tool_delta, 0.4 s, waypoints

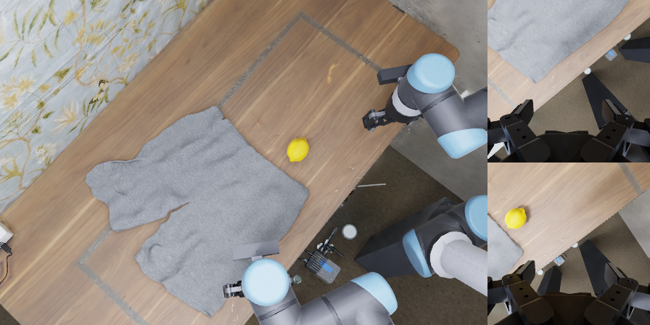R 350 1106 416, 1 100 3, 98 -1 18, 85. L 31 1110 36, -2 100 -1, 99 2 16, 85. Camera 1412, 0 96 28, 100 0 0

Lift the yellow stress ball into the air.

R511488511500500510500
